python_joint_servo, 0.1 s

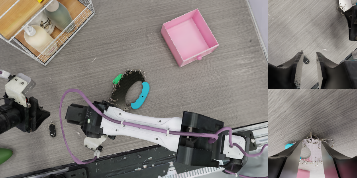R joints 66 130 102 -64 2 -76, 207 62 32, 1 -3 -100, 62 78 -2, 42. L joints 10 70 57 -56 35 38, 246 270 161, 38 -51 -77, -62 -76 20, 25. Camera 141 5 764, 18 -4 -98, -22 -98 0
right.servo_j([1.152, 2.267, 1.787, -1.117, 0.033, -1.319])
right.gripper.move(0.042)
left.servo_j([0.172, 1.225, 0.986, -0.976, 0.603, 0.672])
left.gripper.move(0.025)

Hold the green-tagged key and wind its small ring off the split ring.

right.servo_j([1.138, 2.199, 1.798, -1.180, 0.026, -1.334])
right.gripper.move(0.053)
left.servo_j([0.170, 1.225, 0.983, -0.978, 0.596, 0.668])
